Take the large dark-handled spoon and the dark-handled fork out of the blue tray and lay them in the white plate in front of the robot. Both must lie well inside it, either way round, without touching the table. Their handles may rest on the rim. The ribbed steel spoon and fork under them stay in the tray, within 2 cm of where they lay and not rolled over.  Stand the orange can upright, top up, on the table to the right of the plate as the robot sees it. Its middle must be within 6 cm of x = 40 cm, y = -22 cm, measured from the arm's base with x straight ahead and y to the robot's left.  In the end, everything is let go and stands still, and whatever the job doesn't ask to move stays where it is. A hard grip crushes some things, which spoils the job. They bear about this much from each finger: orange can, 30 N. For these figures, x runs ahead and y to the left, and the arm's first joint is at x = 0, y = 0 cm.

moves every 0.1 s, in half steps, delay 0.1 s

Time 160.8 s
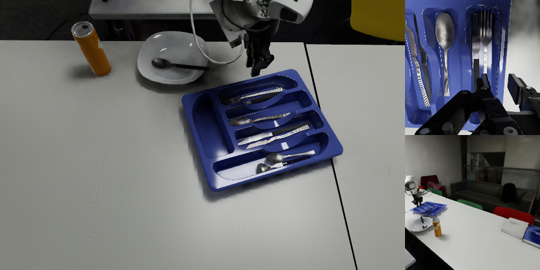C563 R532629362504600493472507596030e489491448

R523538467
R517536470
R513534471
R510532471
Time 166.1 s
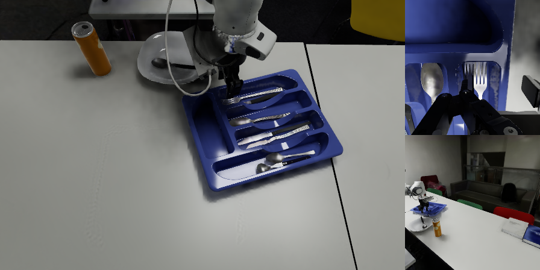C563 R515643359499600501472499596063e486497437

hold
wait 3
R500518503
R499536504
R500534503
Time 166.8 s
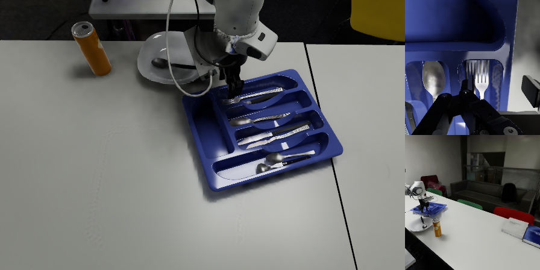C563 R515644359500600501472499596063e486498436

R499538501
R497536500
R497524497
R496522496
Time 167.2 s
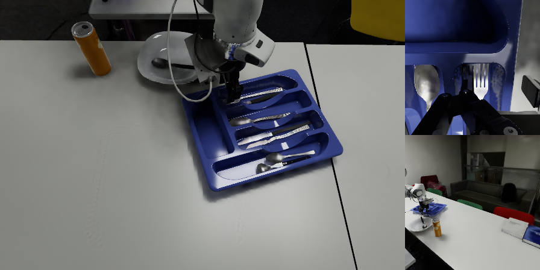C563 R516649360501600502472498596063e487500433

R494520495
R494514495
R493516493
R491516495
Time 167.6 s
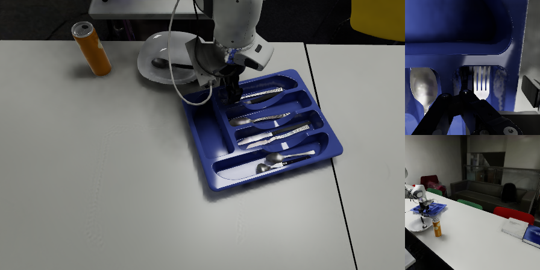C563 R516652360501600502472498596063e487502431

R491516495
R490518496
R490520496
R490520496
